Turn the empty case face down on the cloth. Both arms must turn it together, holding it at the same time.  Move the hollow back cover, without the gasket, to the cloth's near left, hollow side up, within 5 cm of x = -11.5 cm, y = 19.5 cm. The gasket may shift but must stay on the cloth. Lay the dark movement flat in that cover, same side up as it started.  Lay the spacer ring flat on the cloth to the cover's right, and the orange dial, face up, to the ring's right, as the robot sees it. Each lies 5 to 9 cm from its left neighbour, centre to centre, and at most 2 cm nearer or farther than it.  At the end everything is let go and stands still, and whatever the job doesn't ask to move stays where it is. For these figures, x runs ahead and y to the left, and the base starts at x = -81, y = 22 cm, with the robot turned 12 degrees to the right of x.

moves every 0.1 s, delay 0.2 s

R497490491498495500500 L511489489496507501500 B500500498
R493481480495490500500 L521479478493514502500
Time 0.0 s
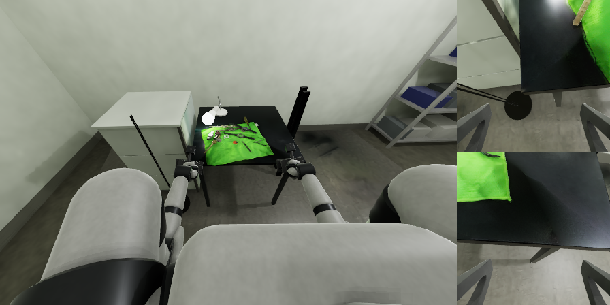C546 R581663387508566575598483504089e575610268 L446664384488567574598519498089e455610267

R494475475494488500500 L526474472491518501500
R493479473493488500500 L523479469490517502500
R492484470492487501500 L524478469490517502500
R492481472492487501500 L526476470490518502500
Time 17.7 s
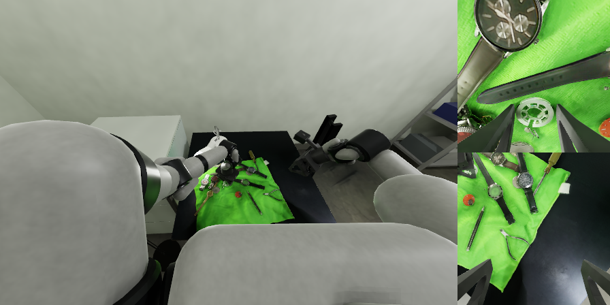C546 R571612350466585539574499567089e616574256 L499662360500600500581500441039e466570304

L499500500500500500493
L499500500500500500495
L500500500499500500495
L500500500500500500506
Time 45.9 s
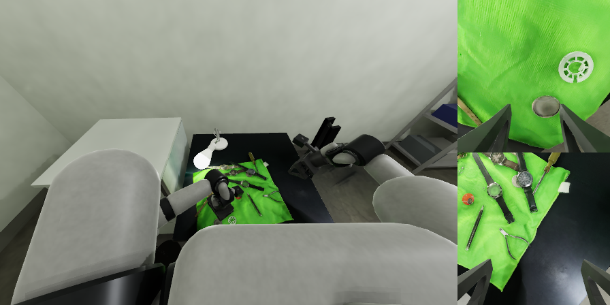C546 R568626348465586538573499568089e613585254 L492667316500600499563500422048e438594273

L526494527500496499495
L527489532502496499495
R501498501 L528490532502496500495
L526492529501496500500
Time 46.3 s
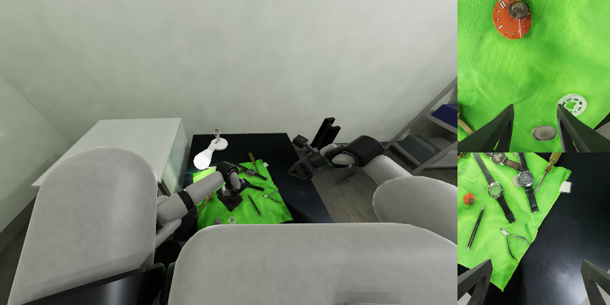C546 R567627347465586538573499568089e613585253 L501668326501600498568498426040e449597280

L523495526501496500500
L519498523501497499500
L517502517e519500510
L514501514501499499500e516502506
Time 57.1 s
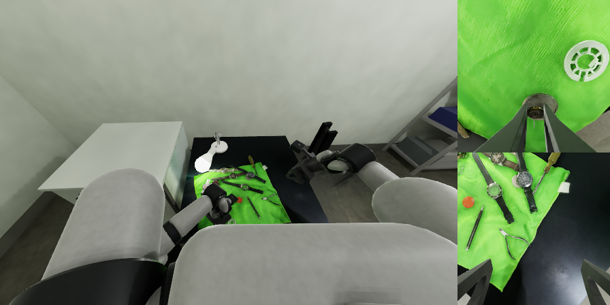C545 R569627347465586538573499568089e613580251 L488674309499600499573500432016e442598257

L503503499
L503501499
L503500499
L503499499
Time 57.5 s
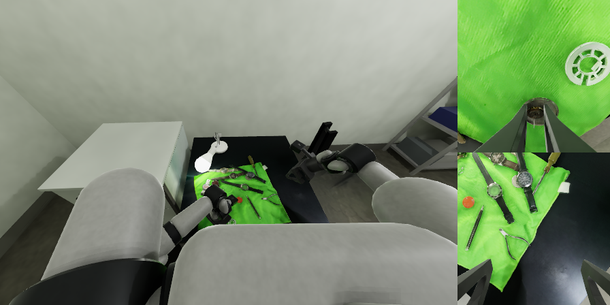C545 R569627347465586538573499568089e613580251 L488676308499600499573500432016e442598257

L503499499
L503499499
L502499499
hold
hold
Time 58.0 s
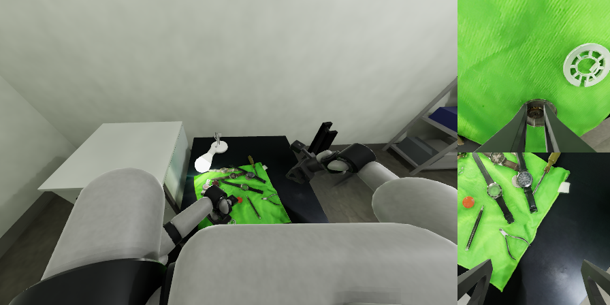C545 R569627347465586538573499568089e613580251 L488676308500600499573499432016e442598257

hold
L500499500500500500514
L500499500500500500511
L500499500500500500507
hold
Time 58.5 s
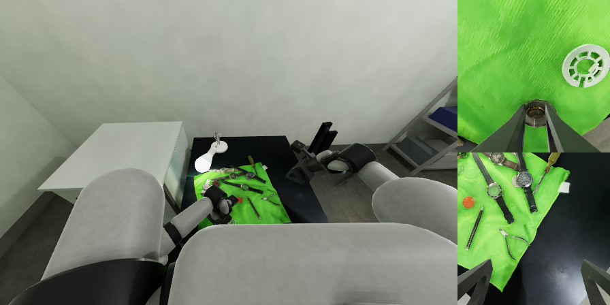C545 R569627347465586538573499568089e613580251 L488676308500600499573499432027e442598257

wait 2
L502483502
L503468504
L512472516500505500508
L515486529502510502508
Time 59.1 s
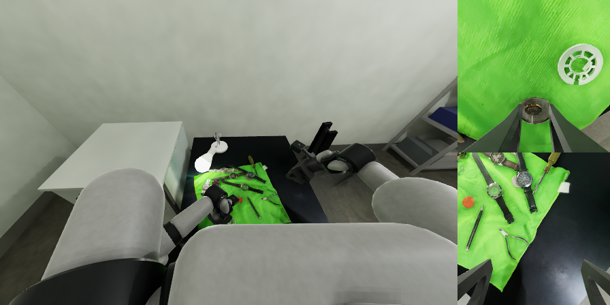C545 R569627347465586538573499568089e613580251 L490673308501600498573498431027e442597259

L515493530502509501505
L520493532502508499508
L520495532501509500508
L521494530501509500505
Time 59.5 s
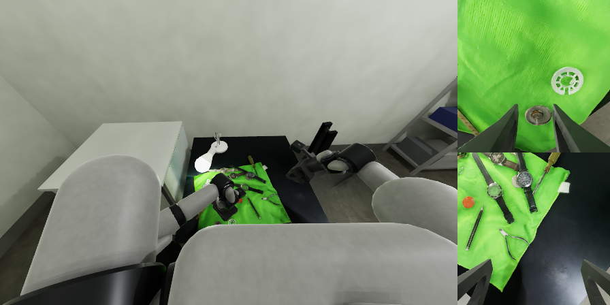C545 R569627347465586538573499568089e613580251 L496668317500600499564499423037e444591272

L522492534502509500508
L522494533501510500508
L521493531501509500505
L518496528502507500506
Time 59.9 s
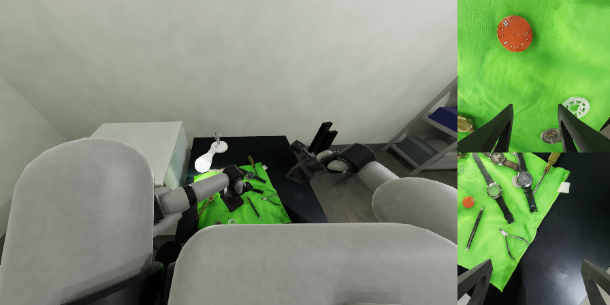C545 R569627347465586538573499568089e613580251 L503668326500600498554498416046e449584284

L515502521502506500506
L513504515500505500500
L511503511500504500500e517487512
L509502510500503500500
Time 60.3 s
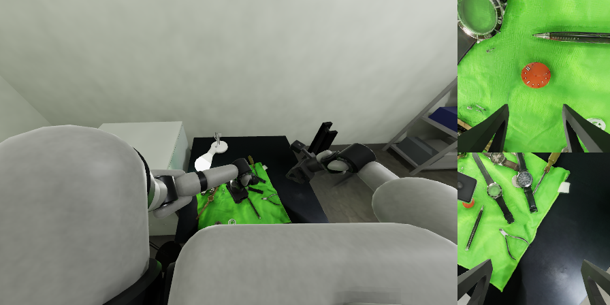C545 R569627347465586538573499568089e613580251 L509669336500600500546500411053e457578293

L505501509
L502503505
L501505500
L500506500
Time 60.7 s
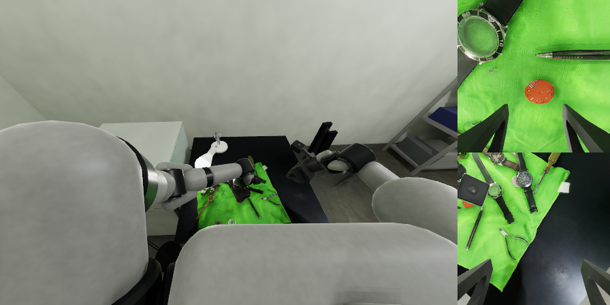C545 R569627347465586538573499568089e613580251 L511671339500600500543500410053e462575296

L502507500
L502505498
L502502498
hold
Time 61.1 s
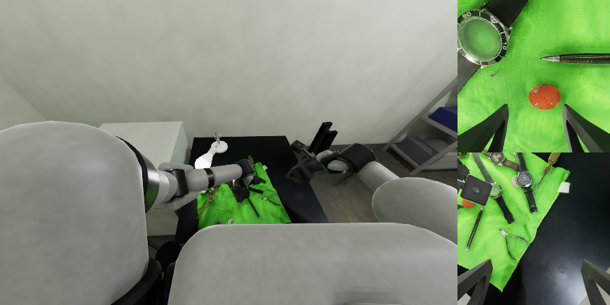C545 R569627347465586538573499568089e613580251 L511673339499600500543500410053e463576296

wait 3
L503500496
L505501495
L505501495
L504501497
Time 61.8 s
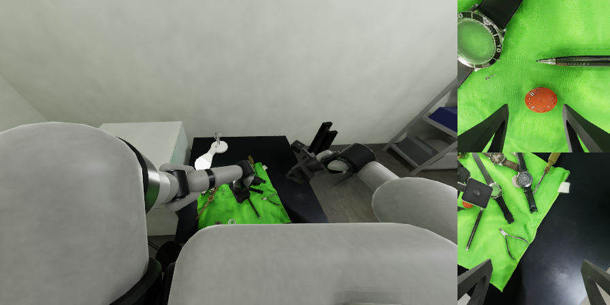C545 R569627347465586538573499568089e613580251 L512674338500600499543499410053e464576296

L502502499
L499504501
L497505502
L498503503
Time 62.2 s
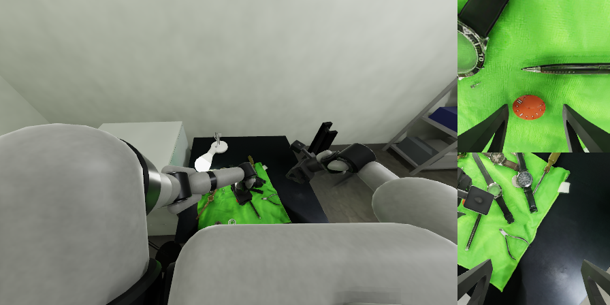C545 R569627347465586538573499568089e613580251 L514676336501600498542498409053e465578296

L500502502
L500501502
L500501502
L500501502
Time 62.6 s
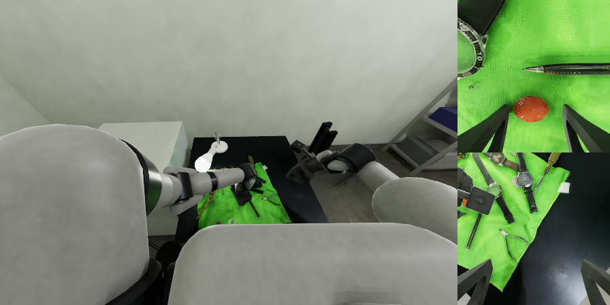C545 R569627347465586538573499568089e613580251 L513677337500600499543499410053e466578296

L499501502
L499501502
L499501502
L499501502
L500501502
L499501502502500500495
L499501502501500500495
L500500501501500499493
L500500499500500499493
L500500500500500500493
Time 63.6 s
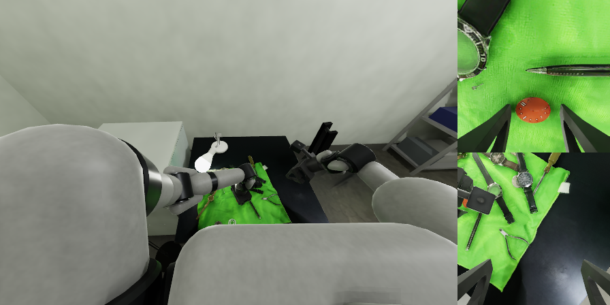C545 R569627347465586538573499568089e613580251 L513677338500600500542500409047e466578296

L500500499500500500493
L499500499500500500493
L498500499500499500493
L500500499500500500493
